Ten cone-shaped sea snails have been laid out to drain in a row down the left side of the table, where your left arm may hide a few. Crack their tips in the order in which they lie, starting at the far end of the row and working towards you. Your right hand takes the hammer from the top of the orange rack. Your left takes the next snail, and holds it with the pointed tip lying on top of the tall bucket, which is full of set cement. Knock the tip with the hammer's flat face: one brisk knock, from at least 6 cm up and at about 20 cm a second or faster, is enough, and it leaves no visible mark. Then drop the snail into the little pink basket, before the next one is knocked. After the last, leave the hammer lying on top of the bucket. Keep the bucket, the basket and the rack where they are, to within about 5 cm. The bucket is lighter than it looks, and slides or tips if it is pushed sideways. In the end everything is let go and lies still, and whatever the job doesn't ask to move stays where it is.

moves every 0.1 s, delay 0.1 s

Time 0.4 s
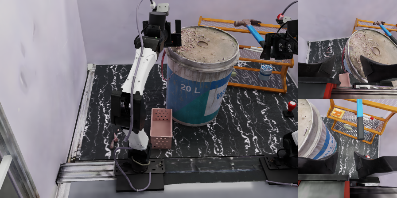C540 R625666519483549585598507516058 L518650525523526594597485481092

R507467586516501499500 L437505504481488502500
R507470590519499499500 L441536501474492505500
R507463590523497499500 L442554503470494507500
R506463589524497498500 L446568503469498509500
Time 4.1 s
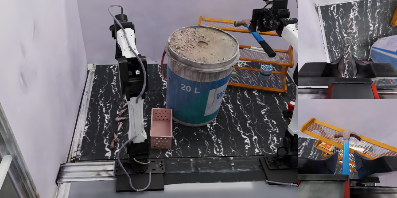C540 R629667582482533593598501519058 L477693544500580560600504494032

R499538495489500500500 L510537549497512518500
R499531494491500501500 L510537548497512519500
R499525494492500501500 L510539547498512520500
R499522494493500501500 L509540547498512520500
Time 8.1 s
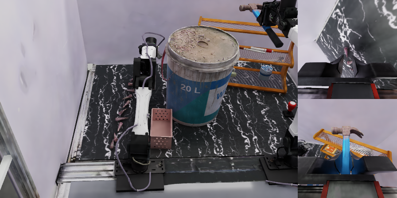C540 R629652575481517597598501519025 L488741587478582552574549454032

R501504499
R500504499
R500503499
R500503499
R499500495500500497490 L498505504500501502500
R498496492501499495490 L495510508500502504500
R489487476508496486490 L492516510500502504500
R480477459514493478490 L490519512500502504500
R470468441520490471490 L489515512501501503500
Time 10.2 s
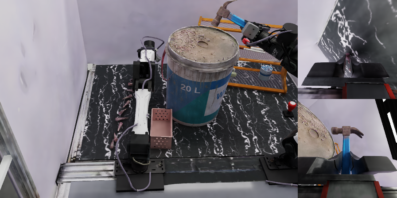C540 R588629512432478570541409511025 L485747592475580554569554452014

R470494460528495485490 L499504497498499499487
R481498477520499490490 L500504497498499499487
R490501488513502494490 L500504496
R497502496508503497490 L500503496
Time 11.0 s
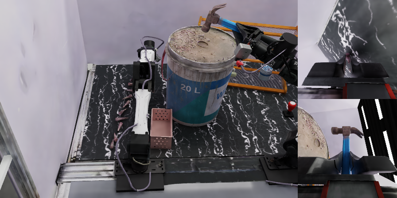C540 R578625499422471556526404486025 L484747592475580554570554452014

R498508500 L500503496
R498507501 L500503497
R499505501 L500503497
L500502498
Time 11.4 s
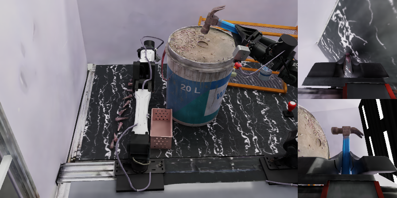C540 R577627499423472557525404486025 L484747592475580554570554453014

L500503498
L500503498
L500502498
L500502498
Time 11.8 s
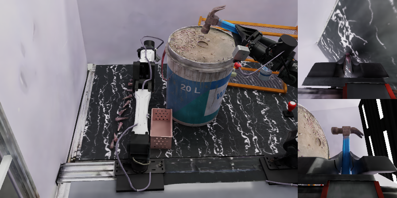C540 R578627499423471557525404485025 L484747592475580554570553453014

L500502498
L500502498
L500502498
L500502499
L500502499
L500502499
L500502499
L500502499
L500502499
L500502499
L500502499
L500502499
R499501499 L504483499503500499490
R499501498500499501490 L507465500507500498490
R498502495500499502490 L512443490509498494490
R497502494499499503490 L516421482512495490490
R498500492499500505490 L518397479517492485490
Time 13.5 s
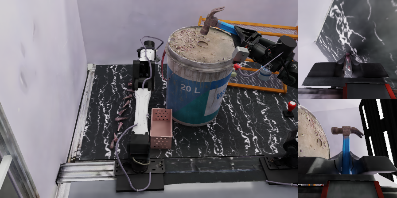C540 R576628498422472556525404486025 L485746587475583550572550452014

R501497492499501506490 L518376483523490482490
R505495495499503507490 L517363487528487480490
R506495497499503507490 L515362485530486479490
R508493499499503507490 L514370479528484477490
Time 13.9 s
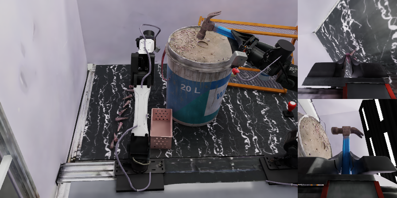C540 R574630495421471554526404488025 L488724577482584552583541463014

R508493500499503506490 L513380474526484476490
R508493501499503505490 L514383471526483475490
R508493501499502505490 L516380470528483474490
R507494501499502504490 L520374468530483473490
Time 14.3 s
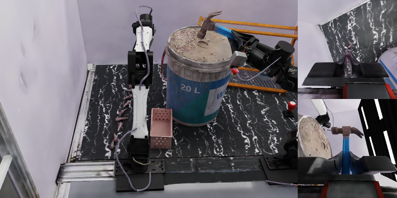C540 R574630494422470555528405487025 L490700567488580558595527483014

R507495501499502504490 L522367467533484472490
R506496501499502503490 L526368462534484471490
R505496500 L529374458534485470490
R503497499 L536384454533486468490
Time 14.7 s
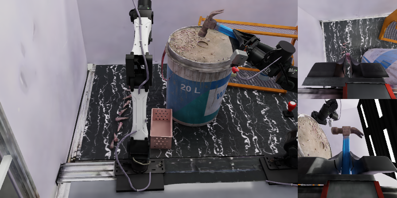C540 R575629495424468557530406487025 L494675556493572569600505504014

L541390453532488467490
L551400451531491465490
L556411450530494464490
L559427450526497464490
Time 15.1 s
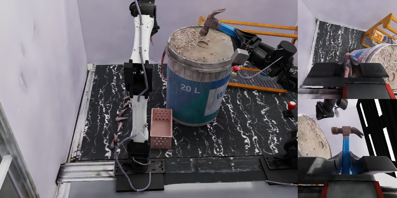C540 R576628495425467557532406487025 L504655541501561579595476518014

L561434454526498463490
L563445460525500464490
L563454463523501464490
L569465467519506465490
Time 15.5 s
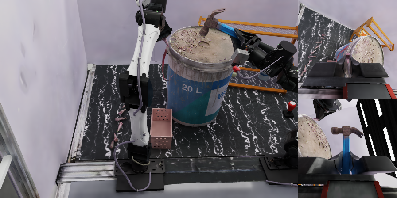C540 R576628495425467557532406487025 L518650526509554584586453522013

L572473473516509466490
L561478486513508472490
L553488492509508478490
L545497493504510485490
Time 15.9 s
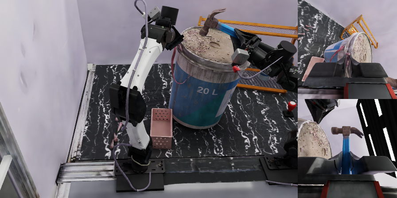C540 R576628495425467557532406487025 L531650516519545587574435518012

L539502492501510489490
L534507492499511494490
L530511492498511497490
L527512492497511498490
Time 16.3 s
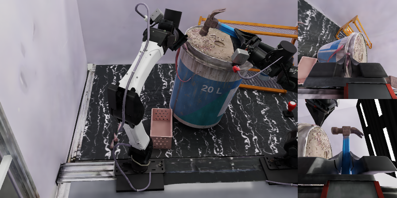C540 R576628495425467557532406487025 L535651516521543588569429518012

L525502493500511496490
L524493493503510495490
L522484492506510494490
L521482493507509493490
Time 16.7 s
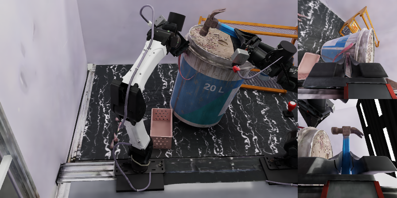C540 R576628495425467557532406487025 L536658516521552583572434523012

L521481493507509493490
L521481494508509493490
L521481494508509493490
L521481494508509493490
L521481494508509493490
L521481494508509493490
L521481494508509493490
L521481494508509493490
L521481494508509493490
